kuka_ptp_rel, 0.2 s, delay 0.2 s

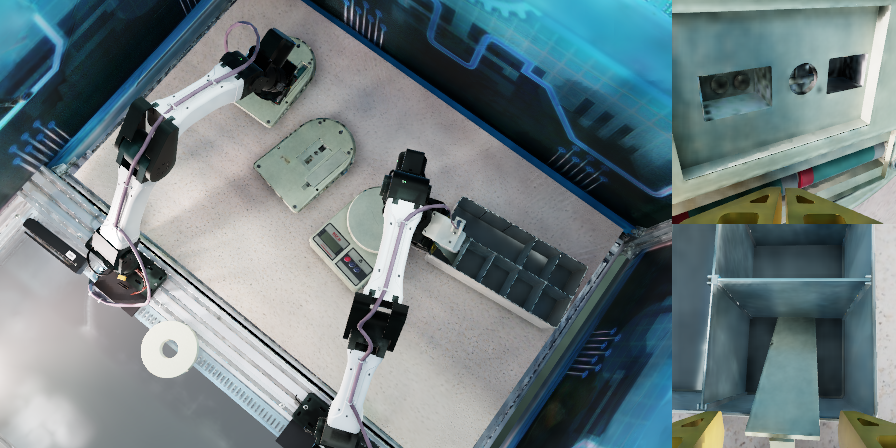R joints 23 140 132 -86 35 107, 459 -217 100, 16 -55 -82, -98 -16 -9, 41. L joints -3 133 107 -36 -1 -94, 560 278 48, 47 0 -88, 88 2 47, 0. Camera 138 -195 1281, 17 13 -98, 62 -79 0

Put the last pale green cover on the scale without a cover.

R: PTP_REL {A1 0.02, A2 0.17, A3 -0.18, A4 0.19, A5 0.08, A6 0.03}
R: GRIP(42.0)
L: PTP_REL {A1 0.05, A2 0.35, A3 1.50, A4 -1.12, A5 0.11, A6 -0.01}
